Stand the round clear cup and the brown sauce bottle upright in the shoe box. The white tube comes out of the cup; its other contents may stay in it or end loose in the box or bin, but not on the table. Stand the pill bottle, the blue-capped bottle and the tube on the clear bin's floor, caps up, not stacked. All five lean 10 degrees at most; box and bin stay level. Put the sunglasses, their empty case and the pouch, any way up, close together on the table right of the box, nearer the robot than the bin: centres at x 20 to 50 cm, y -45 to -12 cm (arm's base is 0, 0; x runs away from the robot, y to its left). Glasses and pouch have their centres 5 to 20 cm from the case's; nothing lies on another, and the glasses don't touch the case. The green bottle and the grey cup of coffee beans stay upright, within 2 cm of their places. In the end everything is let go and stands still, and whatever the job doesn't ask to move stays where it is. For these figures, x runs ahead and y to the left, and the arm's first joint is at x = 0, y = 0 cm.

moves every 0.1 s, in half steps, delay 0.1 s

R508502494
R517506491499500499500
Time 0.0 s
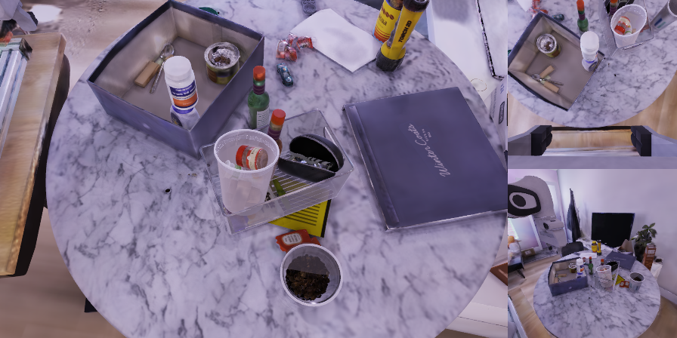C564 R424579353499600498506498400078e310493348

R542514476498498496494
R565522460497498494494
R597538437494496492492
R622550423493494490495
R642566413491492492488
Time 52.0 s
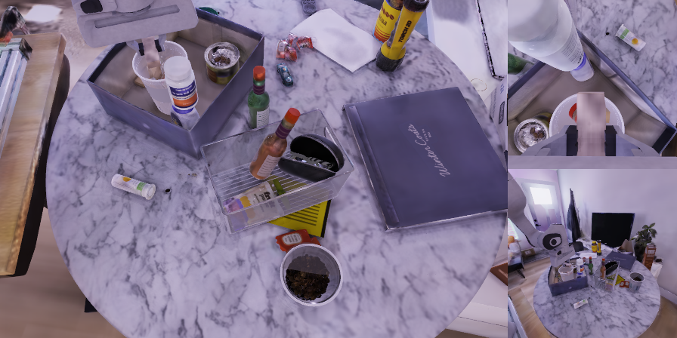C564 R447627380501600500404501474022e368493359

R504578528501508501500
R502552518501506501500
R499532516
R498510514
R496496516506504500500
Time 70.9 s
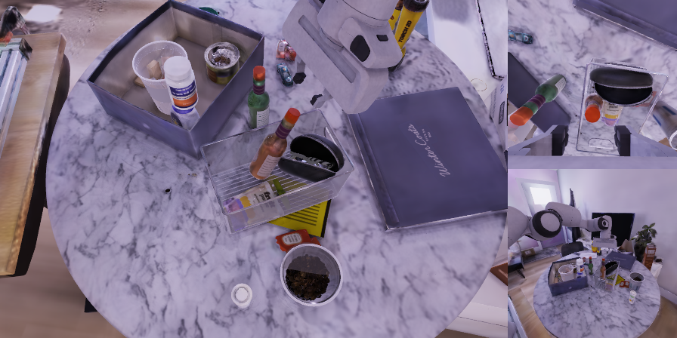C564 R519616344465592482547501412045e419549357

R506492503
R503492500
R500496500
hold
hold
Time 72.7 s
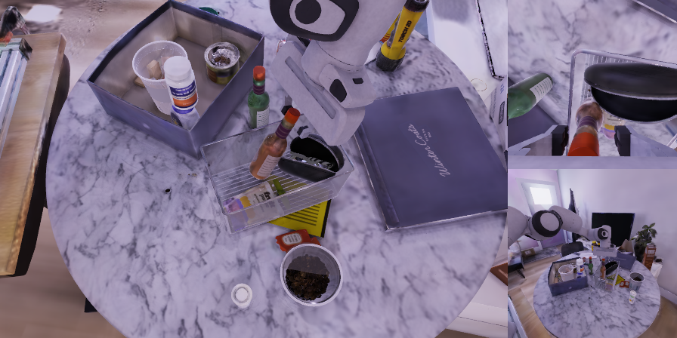C564 R514633340465591480548499412045e419548359

R490488507
R493490507500498494495
R493492507500498494495
R489494506500500497491
R487498502500500500491
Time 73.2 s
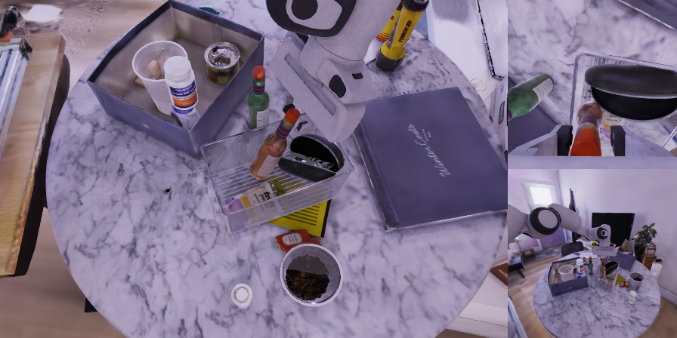C564 R514631341468592479549498413038e418545359

R489504498499502501495
R494506495499502501491
R498506496499500501491
R501504499500500500491
R501504501500500500495
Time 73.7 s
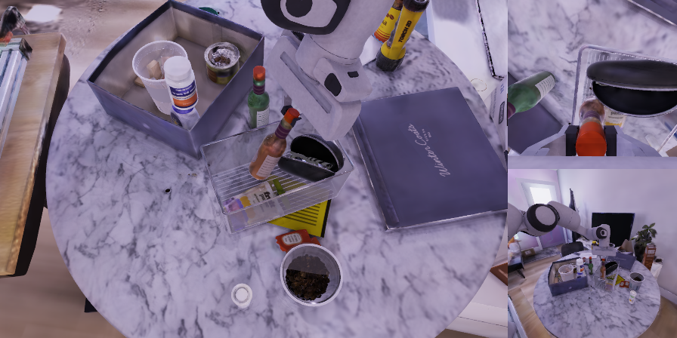C564 R513631341467592479549498413023e417543360

R501504501500500500495
R501504501500500500495
R501504501500500500506
R501504501
R501504501
R501504501
R501504501
R501504501
R501504501
R503504500
R503504500
R501504499
R501504499
R501504499
R504494498
R506484500
R511456497
R518428495
R521384495
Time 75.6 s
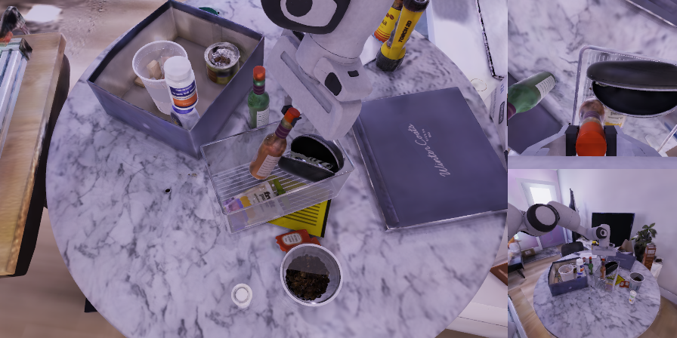C564 R513630341467592479549498413023e417542360

R522344494
R515312495
R507294496
R486304509504500498500
R468324519505500494500
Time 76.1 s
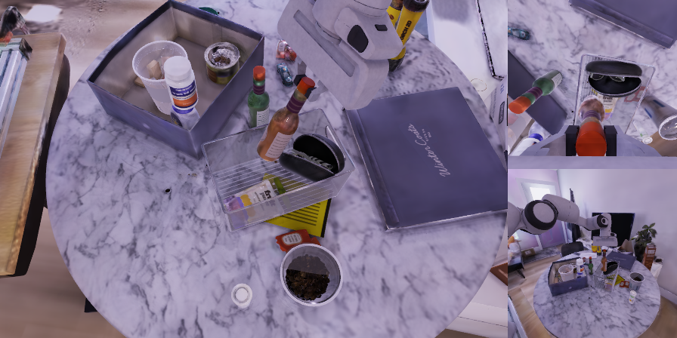C564 R517605342468593479548497412023e415537359

R440360540508498491500
R414388557510498490500
R391418576514500485500
R373436586515500481500
R354456594516502480500
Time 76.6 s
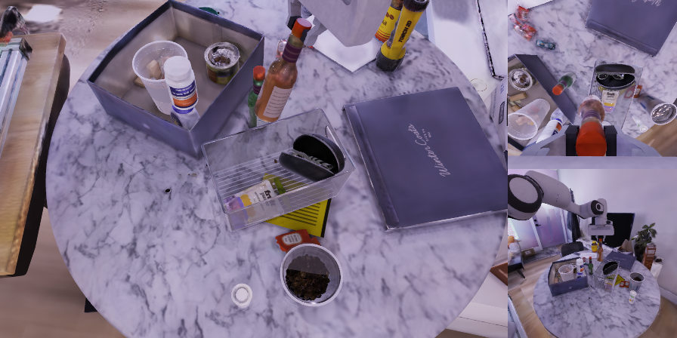C564 R510588352478596484549497413023e403519361

R342470598518502478500
R335492600519502477500
R332508600520500475500
R343534591519500477500
R354552580518500478500
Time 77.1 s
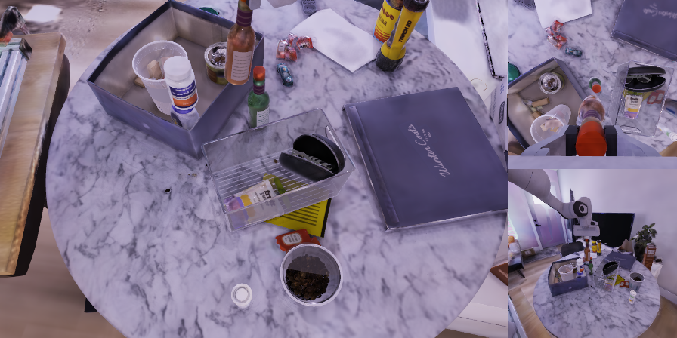C564 R489591372491599494548499412023e383501362

R387578553514500483500
R418596532509502487500
R449606513508502491500
R470610505505504494500
R489604503506502497500
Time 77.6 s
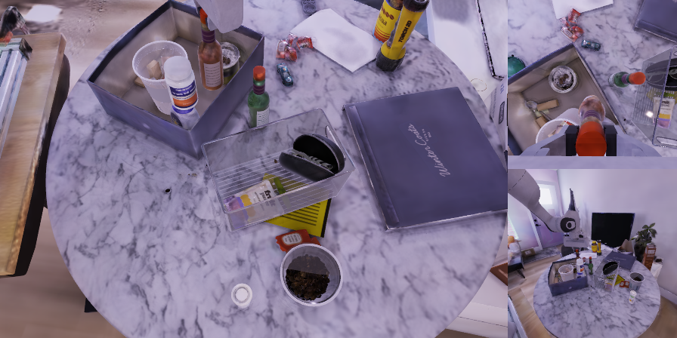C564 R475612379498600498548499412023e378497362

R499598504
R504576504
R507556504
R507532504506500497500
R509516505506500497500
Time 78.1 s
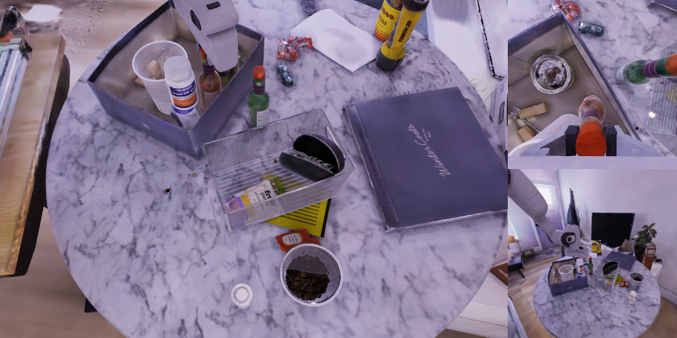C564 R474630378499600498548499412023e385502366

R506504505506500497500
R506504505
R506504505
R506504505
R506504505
R506504505
R503504506
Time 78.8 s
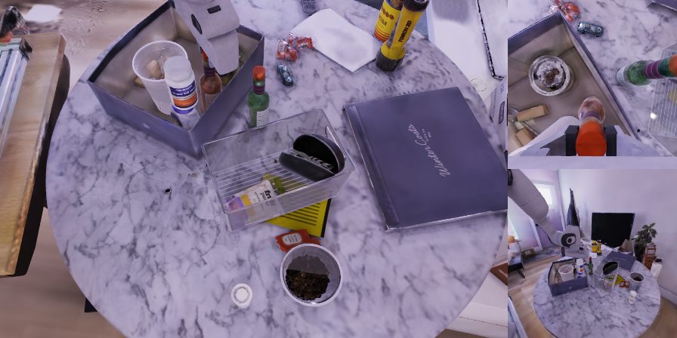C564 R474630378499600499547499412023e386503366

R503504506
R503504506504498498519
R503504506504498498519
R502504504503498500513
hold
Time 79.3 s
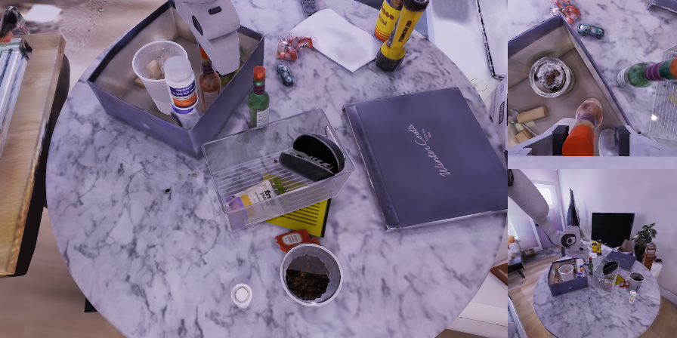C564 R474631379500600500548500412044e386503366

R501494501
R501490501
R503490500
R500490500
R499492501
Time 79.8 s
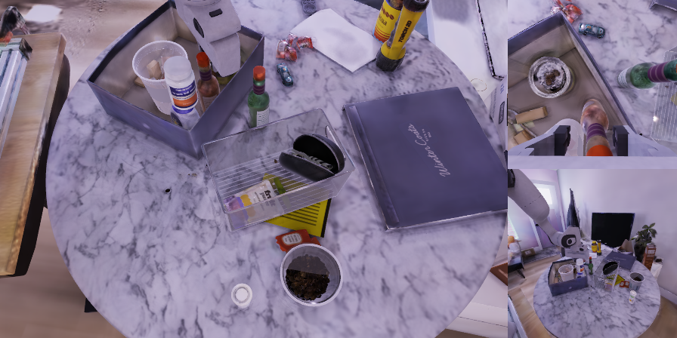C564 R475631379500600500548500412041e387504366

R497492500
R496494502
R494494500
R494496500
R494498500
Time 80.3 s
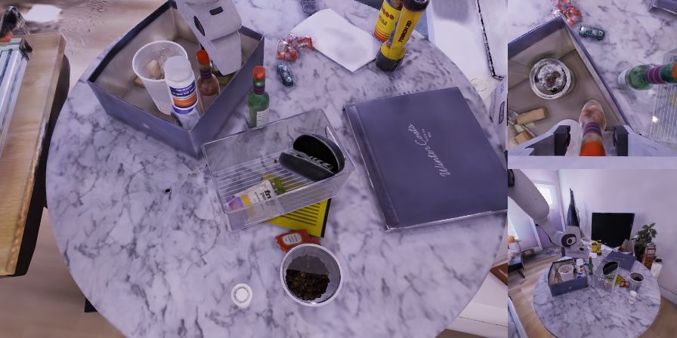C564 R475630379500600500548500412041e387504366

R496500499
R496500499
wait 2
R499490499
R499478499
R504452493500494500500
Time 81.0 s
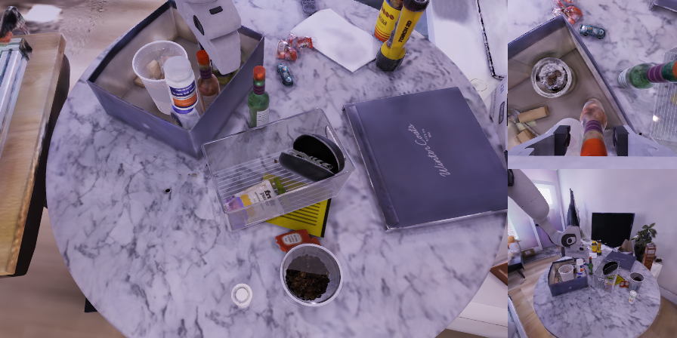C564 R475629379499600500548501412041e386503365

R509428484499488499500
R527426460499466499500
R545430438499446499500
R569454409499420499500
R586476391496402499500
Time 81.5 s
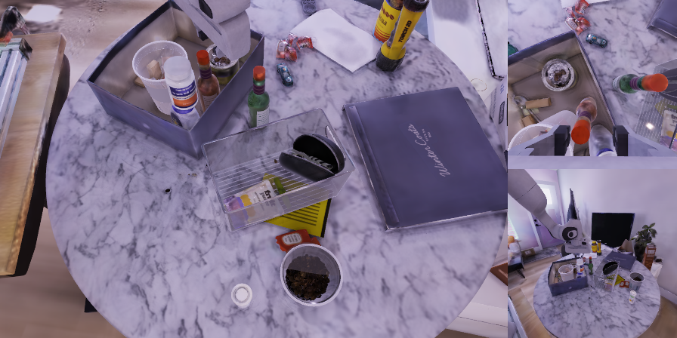C564 R479617373500600502567502426041e383500360

R600498382496386499500
R608514379496378499500
R616532379496374502500
R621544380496372502500
R625556381496372502500
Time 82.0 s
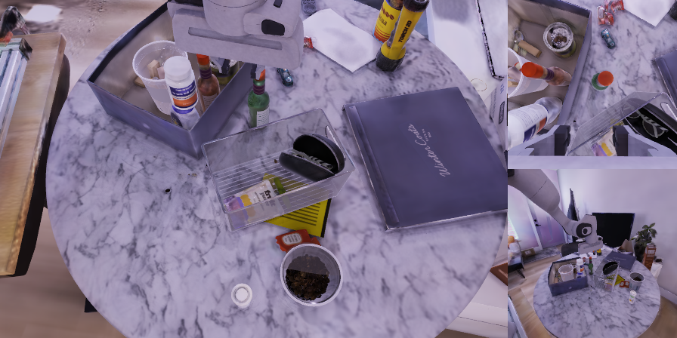C564 R494615349500600502600500493041e391505351

R626564383497372500500
R618566394497384500500
R610566403497394500500
R595560422497412500500
R584552436497426500500
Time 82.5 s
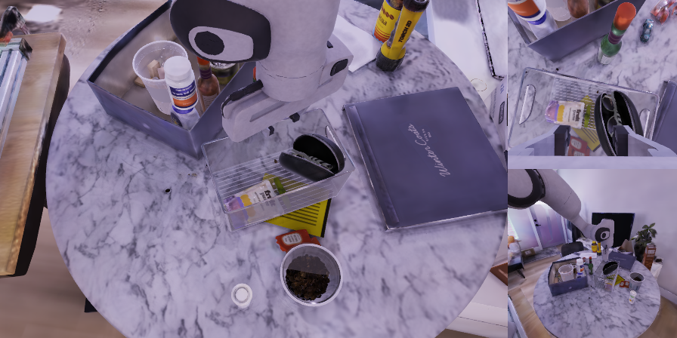C564 R511622328500600501580499561041e404518341

R568542457497446500500
R554534471497462500500
R538526486497476500500
R528522493497486500500
R521518498497492500500
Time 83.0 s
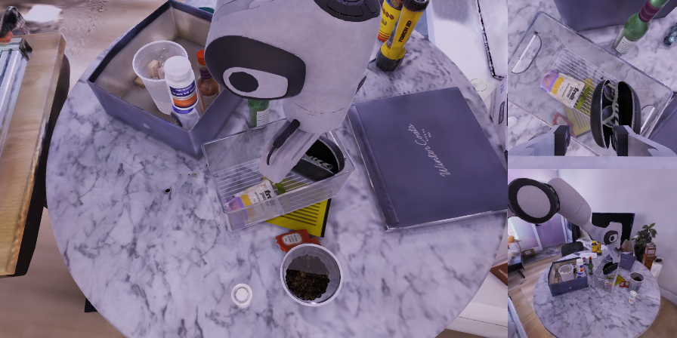C564 R517626322500600502563498578041e409526336

R517516499
R514516497
R513518498
R511516497
R508514497
